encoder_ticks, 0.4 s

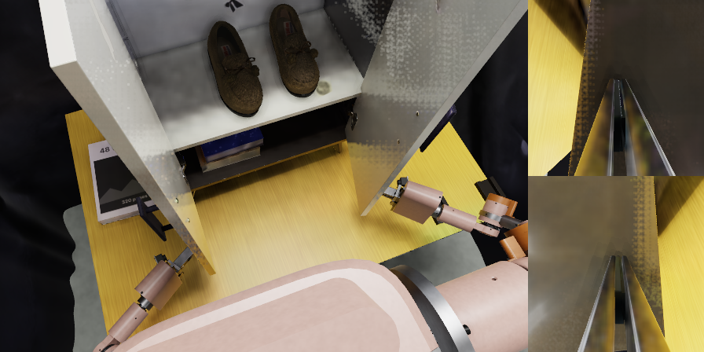R joints 90 -27 -135 -84 19 -44 117, 321 -404 176, 71 70 -9, -6 -7 -100, 0. L joints -68 -64 144 -107 -10 -11 -77, 321 83 172, 56 -82 -9, 5 -8 100, 0. Camera 55 -8 1108, 38 -14 -91, -33 -94 0
3070,1741,508,1091,2268,1545,3381,0,1269,1319,3681,835,1933,1918,1172,0

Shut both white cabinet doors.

3058,1629,570,1018,2315,1728,3277,0,1273,1127,3662,889,1967,2008,1232,0
